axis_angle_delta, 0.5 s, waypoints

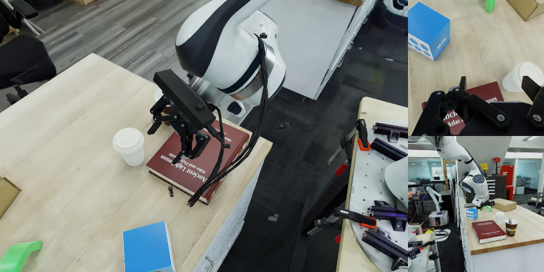R 604 234 155, 42 52 -75, 89 -40 22, 88. Camera 375 510 659, 24 -55 -80, -91 -40 0

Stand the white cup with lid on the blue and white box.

position: 5.0 -6.0 -3.1; rotation: 0.72 -0.24 -0.66 28.1
